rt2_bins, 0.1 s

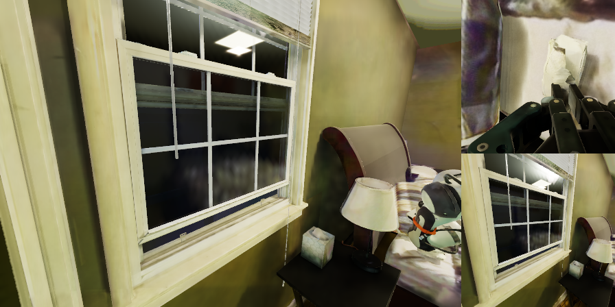R 187 -805 71, -12 -60 -79, -21 79 -57, 9. Camera 228 538 711, 74 -64 -20, -65 -76 1

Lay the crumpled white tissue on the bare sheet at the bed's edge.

0 128 132 124 128 128 128 255
